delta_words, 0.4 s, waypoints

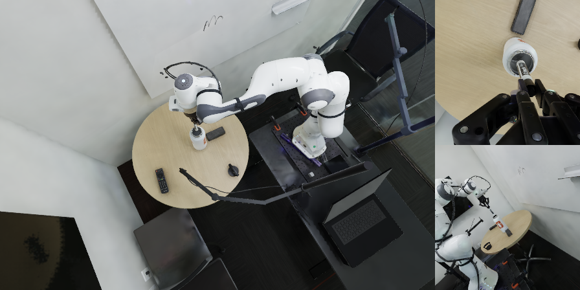R -121 1024 456, 1 100 0, 71 -1 -71, 17. Camera 1384, 0 95 30, 100 0 0

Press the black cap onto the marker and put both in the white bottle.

R right 1 down 78 near 3 tipaway 0 close 17
